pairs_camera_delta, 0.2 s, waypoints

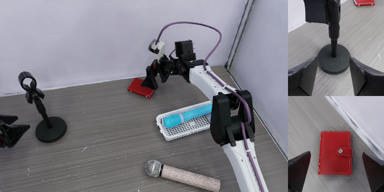R 18 -82 971, -84 -2 54, 41 -67 62, 89. L -389 81 741, 55 -54 64, 84 40 -38, 56. Camera 741, 1 -68 -73

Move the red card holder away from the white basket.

R: position x=+1 y=+12 z=+9 rotation rx=-1.5 ry=+0.2 rz=-0.2 grip=+1 | L: position x=+0 y=+0 z=+0 rotation rx=+0.0 ry=+0.0 rz=+0.0 grip=+1
